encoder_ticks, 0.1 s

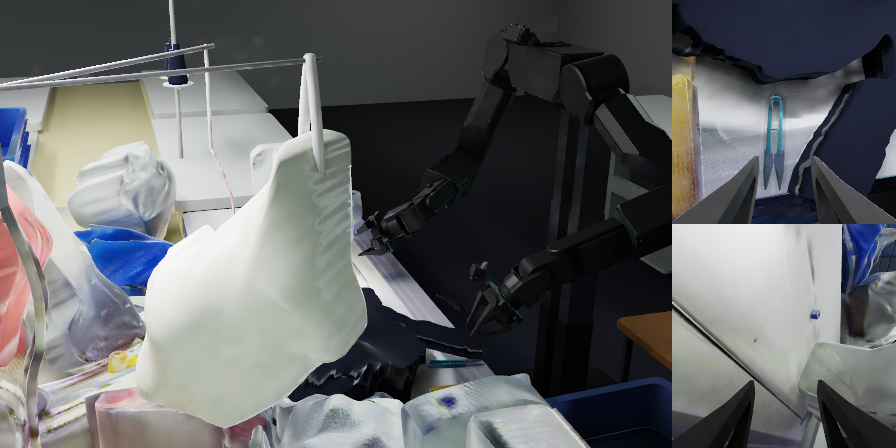R joints -17 13 50 -83 38 1 75, 447 -133 54, 74 -43 -52, 43 -29 85, 49. L joints -11 -57 -15 91 54 0 -22, 371 432 74, 70 -13 -70, -18 -98 0, 41. Camera 1052 1840 859, -25 -91 -34, -96 27 0
1859,2200,2616,1099,2475,2057,2903,49,1920,1398,1880,3083,2661,2044,1801,41

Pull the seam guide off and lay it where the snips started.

done
